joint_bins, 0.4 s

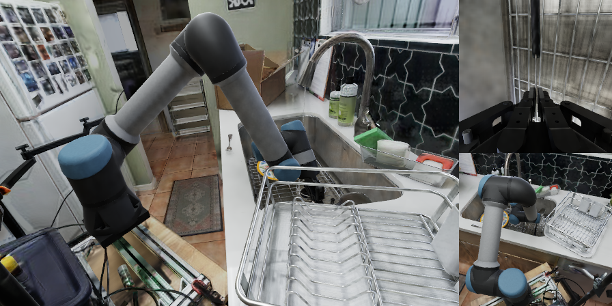R joints -218 -35 102 -164 -122 180, 498 -388 117, -24 -49 -84, 58 62 -53, 4. Camera -121 -622 692, 62 63 -47, 66 -74 -13

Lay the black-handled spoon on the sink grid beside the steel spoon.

128 136 120 135 128 128 1
